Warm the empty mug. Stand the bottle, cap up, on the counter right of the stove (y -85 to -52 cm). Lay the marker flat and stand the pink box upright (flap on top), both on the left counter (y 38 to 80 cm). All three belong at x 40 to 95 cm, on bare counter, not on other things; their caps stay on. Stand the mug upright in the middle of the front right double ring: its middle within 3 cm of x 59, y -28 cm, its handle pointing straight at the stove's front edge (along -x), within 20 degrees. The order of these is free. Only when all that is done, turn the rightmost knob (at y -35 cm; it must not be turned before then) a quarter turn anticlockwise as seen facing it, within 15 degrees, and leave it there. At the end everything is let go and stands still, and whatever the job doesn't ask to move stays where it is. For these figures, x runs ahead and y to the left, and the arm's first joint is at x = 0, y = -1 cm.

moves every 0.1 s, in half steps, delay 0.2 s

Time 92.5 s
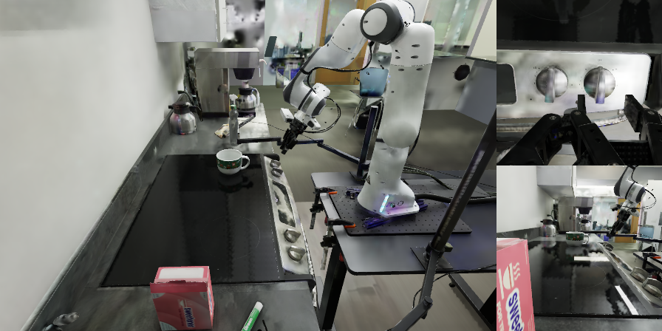C530 R542648542453588497494500600042e607503480

R513510513
R513510513
R511508511
R509506509
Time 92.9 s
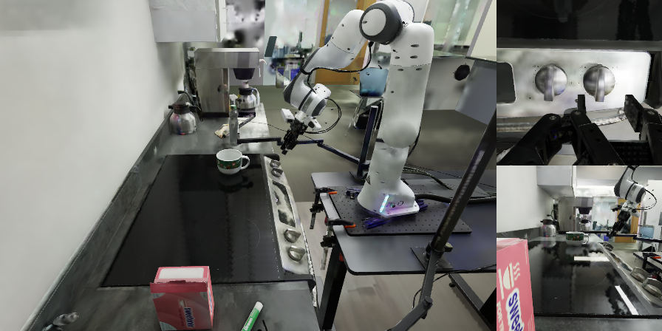C530 R543648543453588497495500600042e607503481

R503504506
hold
R496500502
R496498502
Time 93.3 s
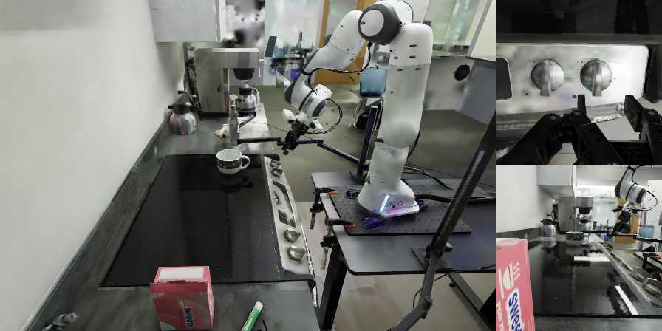C530 R544649544453588498496500600042e606504481

hold
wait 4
R490520499
R478540498
R468556497
